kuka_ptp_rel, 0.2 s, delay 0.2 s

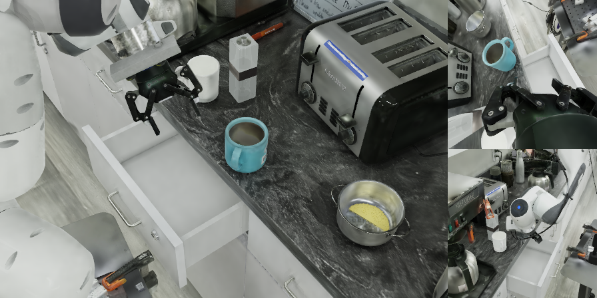R joints 34 19 20 -122 -37 112 2, 360 308 57, 18 -57 -80, -93 17 -33, 88. Camera 79 -459 888, 30 60 -74, 89 -45 0

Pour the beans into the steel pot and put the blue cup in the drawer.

PTP_REL {A1 -1.54, A2 1.70, A3 -0.67, A4 3.78, A5 1.61, A6 -2.42, A7 -3.25}
GRIP(88.0)
